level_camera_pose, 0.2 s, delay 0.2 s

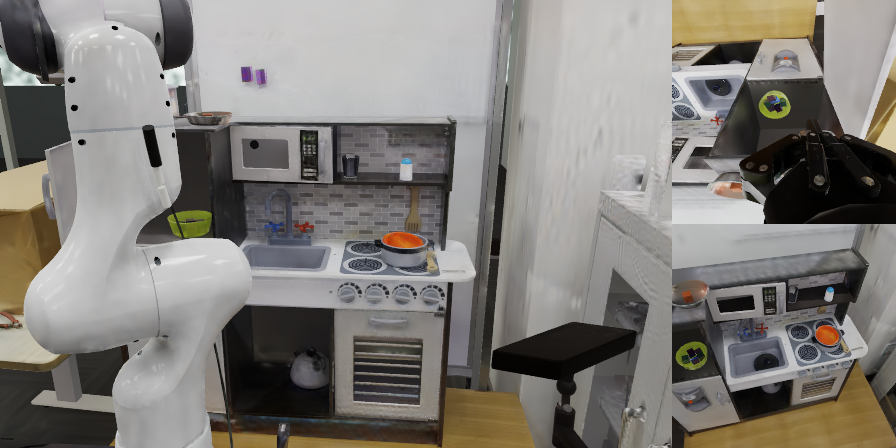R -501 149 1210, 4 92 40, -99 -2 14, 1. Camera 537, 0 30 95, 100 0 0
R375537552504592540401498514001

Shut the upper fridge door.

R350536541512594533406500535000
